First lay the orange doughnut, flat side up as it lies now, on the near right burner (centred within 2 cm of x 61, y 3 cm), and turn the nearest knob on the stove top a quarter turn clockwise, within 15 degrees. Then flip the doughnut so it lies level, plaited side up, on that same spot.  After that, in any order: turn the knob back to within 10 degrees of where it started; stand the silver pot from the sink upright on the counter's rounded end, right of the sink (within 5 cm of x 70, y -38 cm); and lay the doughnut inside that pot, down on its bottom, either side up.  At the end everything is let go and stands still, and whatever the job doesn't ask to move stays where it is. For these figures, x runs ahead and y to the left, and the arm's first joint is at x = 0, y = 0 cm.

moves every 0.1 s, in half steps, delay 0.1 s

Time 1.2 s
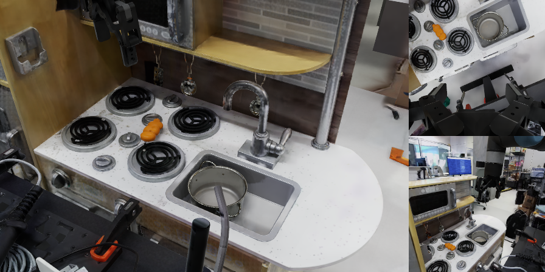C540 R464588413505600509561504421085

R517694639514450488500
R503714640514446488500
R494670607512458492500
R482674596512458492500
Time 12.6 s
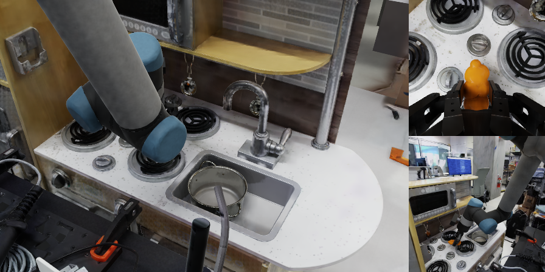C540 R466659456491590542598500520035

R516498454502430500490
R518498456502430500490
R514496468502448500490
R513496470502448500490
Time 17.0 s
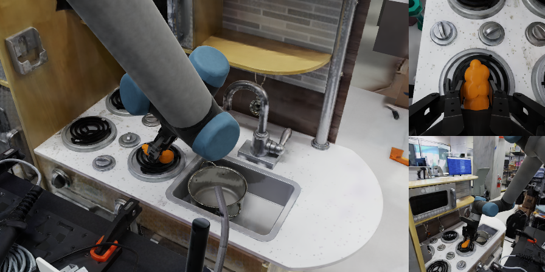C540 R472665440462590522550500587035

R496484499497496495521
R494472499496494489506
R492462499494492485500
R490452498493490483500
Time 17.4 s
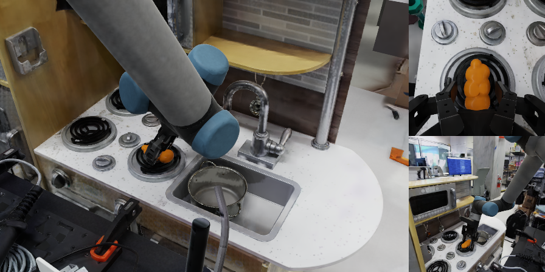C540 R472663440464591520549501587056

R490448500491488480500
R490454500493490483500
R492460501494492485500
R492472501497496491500
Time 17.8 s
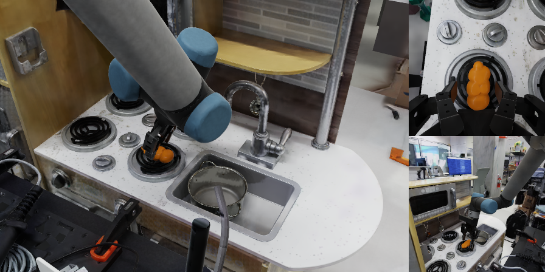C540 R471659440470594515545500589056

R493480503499498494500
R493486503
R493488503
R493490503
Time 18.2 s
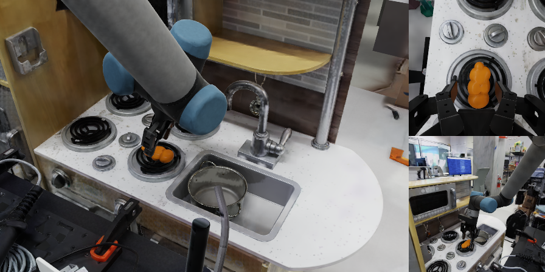C540 R471657439472595514544500590056

R495490503
R495492503
R495494503
R498496502
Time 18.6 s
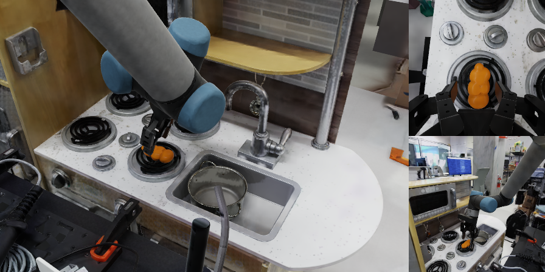C540 R470656440472595514544499590056

hold
hold
hold
hold
R490502500498498498468
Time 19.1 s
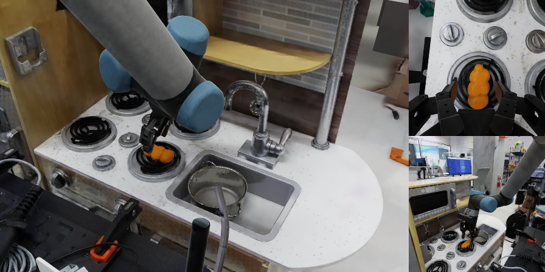C540 R470656440472595514544499590056

R478504500497496495468
R465504500495494491468
R458504499496492489490
R456502499494492487477
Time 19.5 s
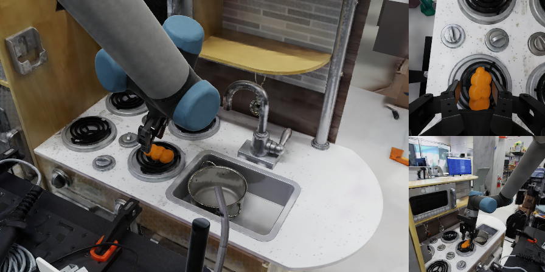C540 R467656440474596513542499591033

R454502498494490487491
R453502500494492487500
R453502500494492487500
R453502500494492487500
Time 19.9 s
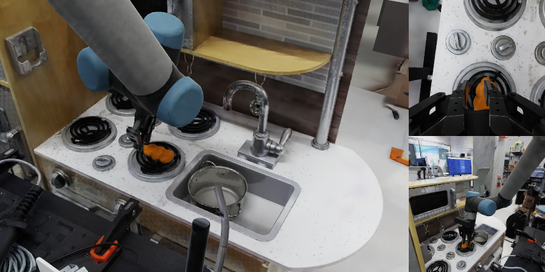C540 R462657440479597510539499592024

R453502500494492485500
R452502498494492485500
R452502498494490485500
R452502498494490485500
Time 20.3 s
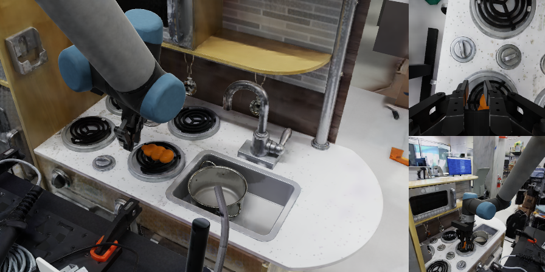C540 R456657440484598507536499593024

R451502500494490487500
R453502500494492487500
R453502500494492487500
R455504501494492487500
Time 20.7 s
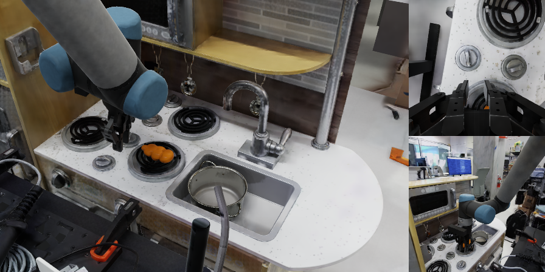C540 R450657440489599504532499595024

R458504499494492487500
R466504498494494489500
R470506499494494489500
R472508499496494489500
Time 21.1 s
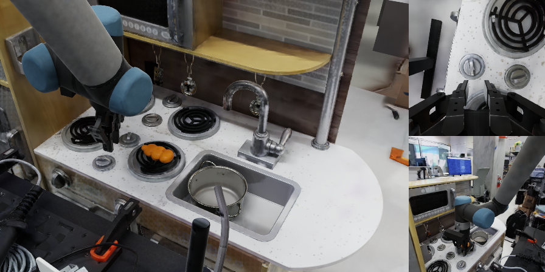C540 R445658440494600502529500596024

R474512500496494489500
R480510499495494491500
R482516497497496493500
R486520498497498495500
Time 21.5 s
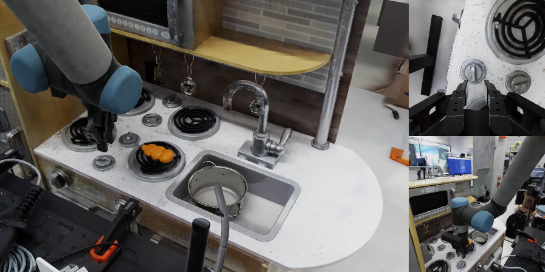C540 R442658441498600501527500596024

R487522496
R489524496
R489522496
R491522494
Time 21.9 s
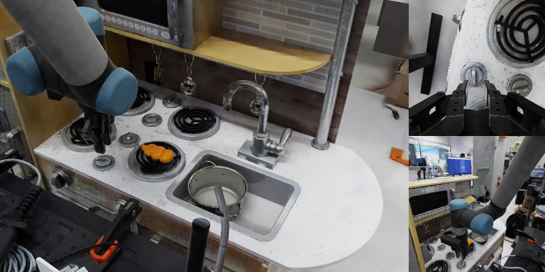C540 R441660441499600500527500596024

R493522495
R495522495
R497522495
R497522495
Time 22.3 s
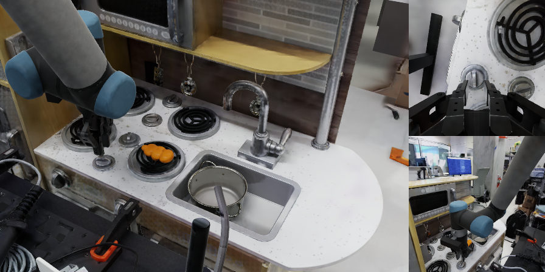C540 R440661441499600500527500596024

R499520496
R499518496
R499518496
R498516498
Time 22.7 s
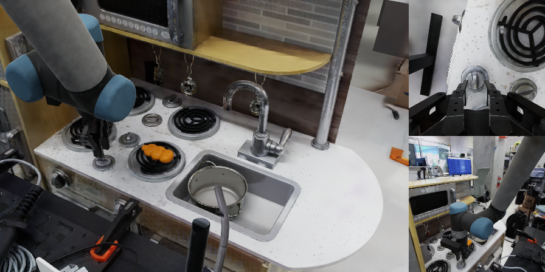C540 R440663440499600500527500596024

R500516498
R500516498
R500516498
R500516498
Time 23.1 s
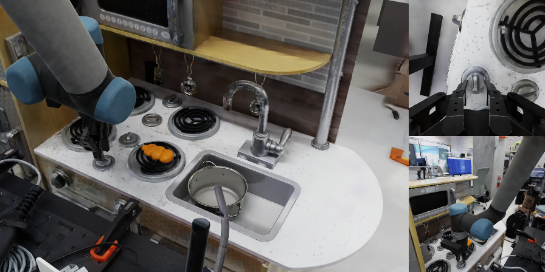C540 R440664440499600500527500596024

R500514498
R500514500
R500514500
R500514500
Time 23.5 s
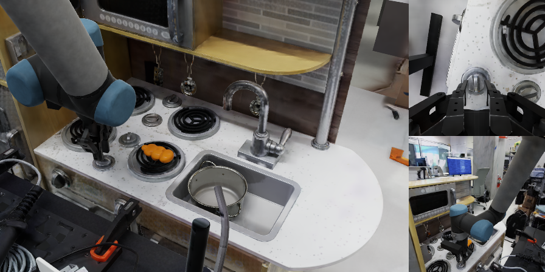C540 R439665440499600500527500596024

R502512500
R502510500
R502508498
R502506498
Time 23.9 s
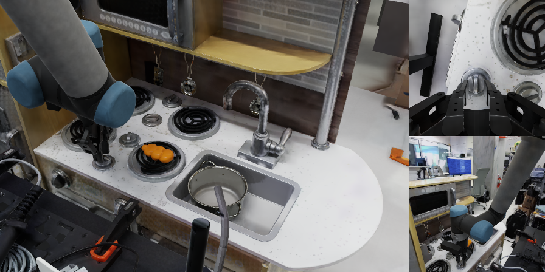C540 R439665440499600500527501596024

R502506498
R502504500
hold
hold
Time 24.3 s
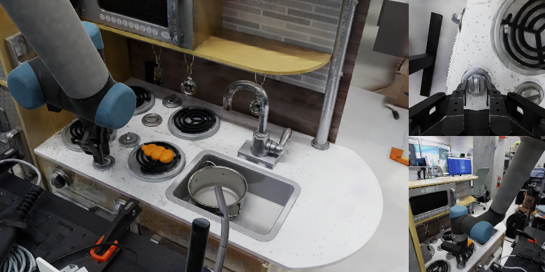C540 R440666440499600499527501596024

hold
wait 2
R498498498500498500488
R498498498500498500488
R498498498500500500488
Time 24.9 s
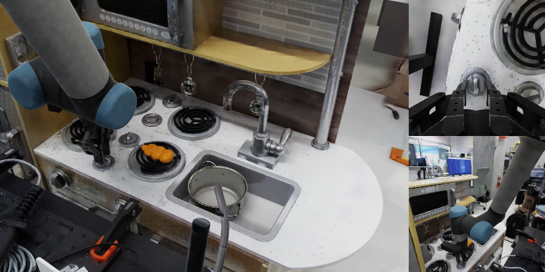C540 R440666440499600499526501596024

hold
R500498498500546500495
R500498500500592500500
R500498500500636500500
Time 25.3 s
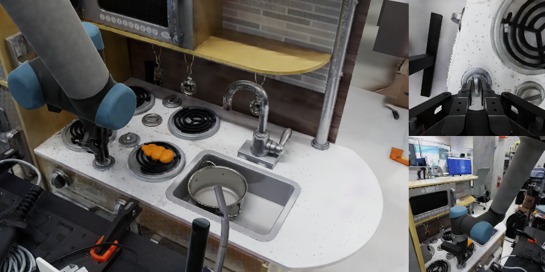C540 R440666440499600499534501594012

R500498500500666500500
R500498500500682498500
R502496502500690498500
R502496502500696498500
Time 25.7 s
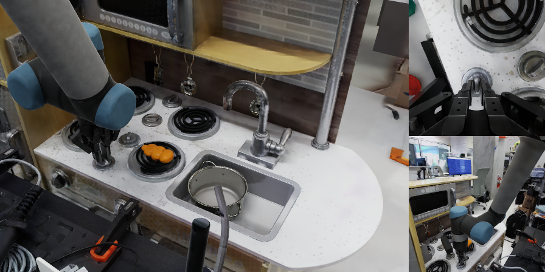C540 R440667440499600499584501554012

R502496502500704500500
R502496502500664500500
R502496502500624500500
R502496502500584500500
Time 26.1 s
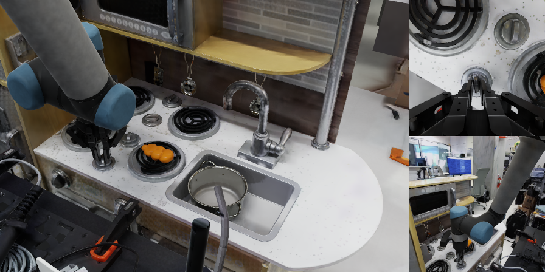C540 R439667439499600499599501489012

R502498502500546500500
R502496502500524500500
R502496502502510500500
R502496502
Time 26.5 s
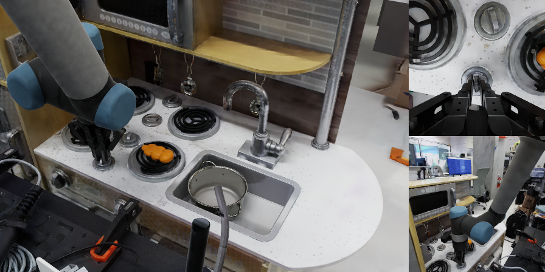C540 R439667439499600499595501469012

R501496504
hold
hold
hold
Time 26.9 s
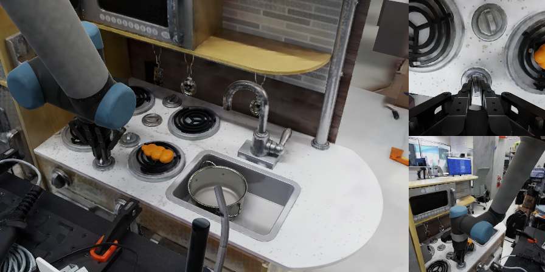C540 R440666440499600500595501468012

hold
hold
hold
hold
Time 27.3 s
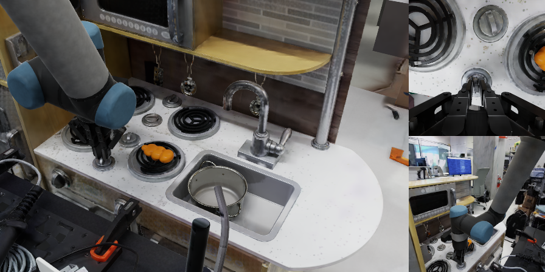C540 R440666440499600500595501469012

hold
R500502498498502500540
R500500498498502500540
R500500498498502500540
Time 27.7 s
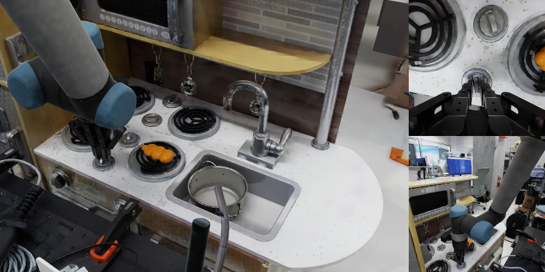C540 R439666440499600500595501469012

R500498498500500500540
R502486500502500500540
R504474501502498500526
R510466502513488504512
